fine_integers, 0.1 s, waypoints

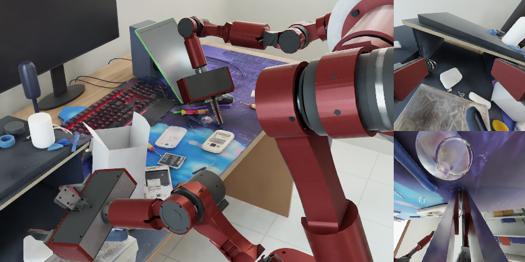R 474 -211 17, -52 25 -82, -43 -90 0, 4. L 467 432 147, 93 3 -38, 14 -95 28, 92. Camera -88 859 716, 44 -73 -52, -86 -51 0
47446,-21063,1684,-27996,6391,8816,422,46697,43167,14654,24544,4140,16566,9153

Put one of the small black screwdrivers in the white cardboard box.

47361,-21065,1678,-28045,6357,8823,0,46774,43317,14978,24536,4138,16576,9153
